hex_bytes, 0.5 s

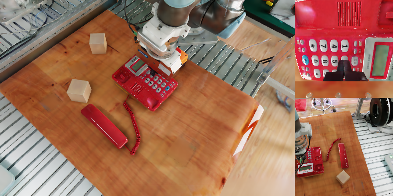R 40 589 437, -12 99 10, -76 -15 63, 0. Camera 653, 3 87 49, 100 -3 0

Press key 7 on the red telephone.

86778080D800800800FFF
